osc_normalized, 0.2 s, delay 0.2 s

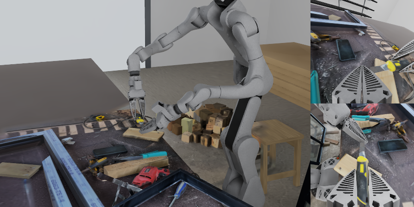R 460 -62 110, 6 46 -88, 99 -12 0, 38. L 487 78 88, 64 -47 -61, -39 -88 28, 0. Camera 1011 1755 888, -32 -88 -34, -94 34 0

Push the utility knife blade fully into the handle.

[0.002, 0.001, -0.002, 0.000, 0.000, 0.000, 1.00, -0.010, -0.083, -0.003, 0.000, 0.000, 0.000, 1.00]
